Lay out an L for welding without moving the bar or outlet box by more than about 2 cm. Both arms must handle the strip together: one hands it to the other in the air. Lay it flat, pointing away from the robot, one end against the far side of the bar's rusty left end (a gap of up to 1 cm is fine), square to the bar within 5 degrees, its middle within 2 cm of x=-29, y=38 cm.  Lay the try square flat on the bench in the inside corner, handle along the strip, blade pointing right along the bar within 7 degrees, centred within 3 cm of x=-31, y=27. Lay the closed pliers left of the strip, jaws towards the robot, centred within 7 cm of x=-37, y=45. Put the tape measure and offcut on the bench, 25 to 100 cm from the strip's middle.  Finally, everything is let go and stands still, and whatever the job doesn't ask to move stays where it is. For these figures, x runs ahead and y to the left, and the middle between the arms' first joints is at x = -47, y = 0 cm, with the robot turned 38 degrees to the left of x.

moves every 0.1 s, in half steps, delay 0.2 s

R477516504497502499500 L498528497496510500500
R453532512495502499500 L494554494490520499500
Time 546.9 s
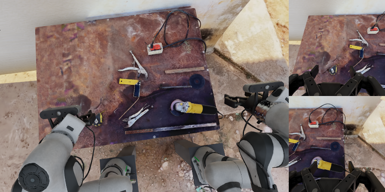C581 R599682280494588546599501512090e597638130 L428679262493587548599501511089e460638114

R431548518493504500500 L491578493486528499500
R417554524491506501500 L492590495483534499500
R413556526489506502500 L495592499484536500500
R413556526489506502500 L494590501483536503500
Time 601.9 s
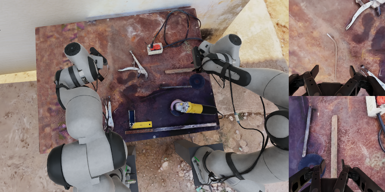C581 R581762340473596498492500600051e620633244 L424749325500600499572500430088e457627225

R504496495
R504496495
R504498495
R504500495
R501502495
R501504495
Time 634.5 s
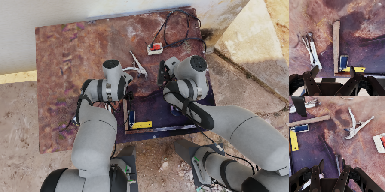C581 R527734307475597504515500599055e586612209 L465749278503593463600500508089e460616206

hold
hold
hold
hold
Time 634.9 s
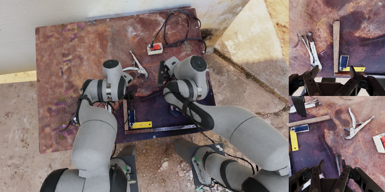C581 R527734307475597504515500599055e586612209 L465749278503593463600500508089e460616206

done
